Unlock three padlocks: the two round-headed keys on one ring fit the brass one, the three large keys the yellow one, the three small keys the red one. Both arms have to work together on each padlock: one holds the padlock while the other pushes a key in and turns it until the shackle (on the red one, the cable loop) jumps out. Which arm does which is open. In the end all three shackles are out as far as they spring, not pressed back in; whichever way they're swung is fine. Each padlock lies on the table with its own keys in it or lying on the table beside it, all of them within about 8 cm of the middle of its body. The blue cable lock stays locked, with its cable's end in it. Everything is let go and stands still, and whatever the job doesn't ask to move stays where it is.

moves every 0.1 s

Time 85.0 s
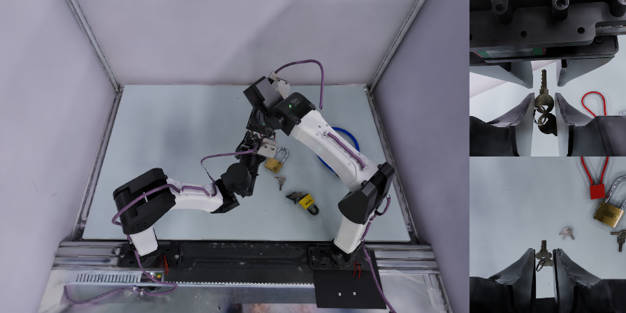C560 R514680381490577563593529479023 L513683379522484596592536485020

R523477480
R536487482497502500540
R544497483493504500540
R541528491484506498540
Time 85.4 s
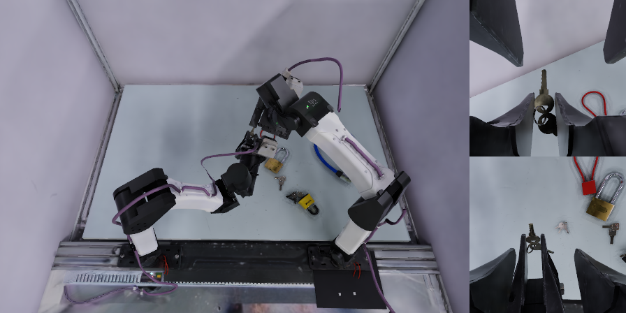C560 R523674378490577563592532476064 L513683379522485596592536485020

R534555496476507497524
R522576501469507496519
R516588503466508497509
R513591504465510498500
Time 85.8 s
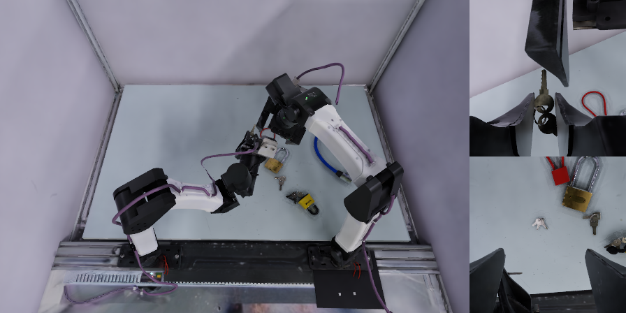C560 R530688380497588547590523463085 L513683379522485596592536485020

R514589501465511499500
R513583500467511500500
R513579499468511500500
R511574496472509500500
